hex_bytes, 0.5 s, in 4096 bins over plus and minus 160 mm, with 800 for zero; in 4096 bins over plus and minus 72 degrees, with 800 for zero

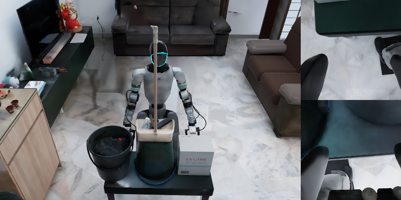R -174 1340 1354, -4 78 -62, -100 0 6, 75. L 326 1343 1385, 11 90 -43, -99 15 6, 75. Camera 1900, 0 58 82, 100 0 0

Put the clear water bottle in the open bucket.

9728523F7A7E92A4CD179BA87BB40772591D85E000
